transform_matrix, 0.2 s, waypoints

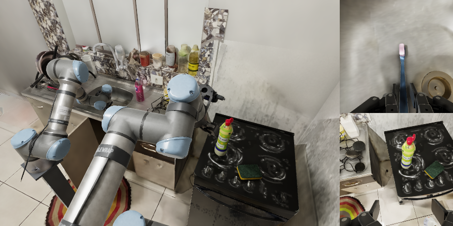R 369 -416 1098, 49 1 -87, 1 -100 -1, 87. L 630 595 520, 5 42 -91, 99 -13 0, 27. Camera -116 -616 1628, 62 43 -66, 57 -82 0
right matrix: 0.873 0.006 0.488 0.369 0.000 -1.000 0.013 -0.416 0.488 -0.012 -0.873 1.098; gripper: 0.087
left matrix: 0.113 0.992 0.055 0.630 0.900 -0.125 0.418 0.595 0.422 0.002 -0.907 0.520; gripper: 0.027

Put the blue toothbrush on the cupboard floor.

left matrix: 0.113 0.992 0.055 0.630 0.900 -0.125 0.418 0.595 0.422 0.002 -0.907 0.517; gripper: 0.026
